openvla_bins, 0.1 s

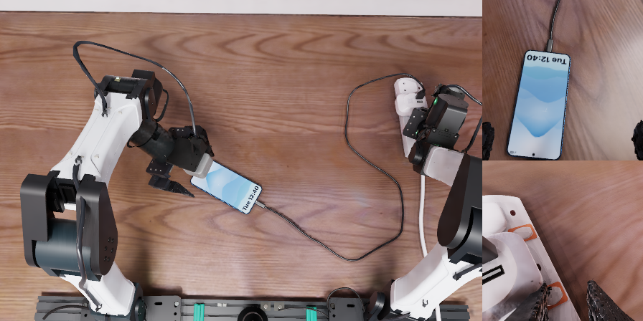R 449 -104 953, 38 -41 83, 90 37 -22, 23. L -85 26 810, 58 51 63, -42 86 -31, 91. Camera 910, 0 -33 -95

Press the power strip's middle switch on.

127 129 130 128 128 128 67 128 128 128 128 128 128 255
